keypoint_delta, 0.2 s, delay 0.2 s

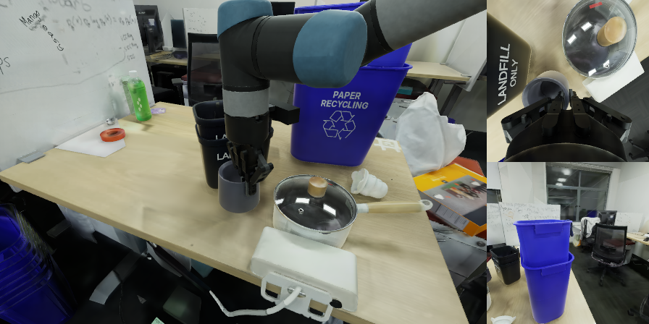R 14 287 352, 5 100 -5, 51 -6 -86, 9. Camera 406, 1 55 83, 100 -1 0

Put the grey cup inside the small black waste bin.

R488383479507499494513499526
